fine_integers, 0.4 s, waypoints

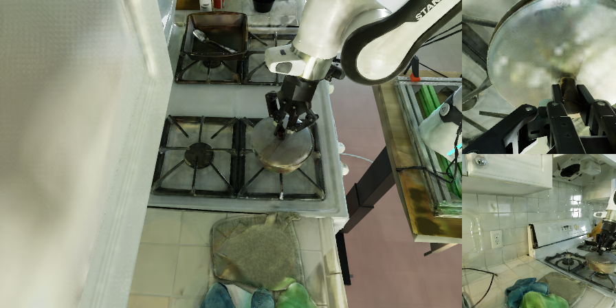R 506 116 118, 16 26 -95, -80 59 2, 20. Camera 603 561 715, 3 -53 -85, -100 -5 -1
50578,11622,11784,-12873,25610,2308,2015

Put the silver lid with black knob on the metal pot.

50093,11305,10295,-12448,24934,2400,0
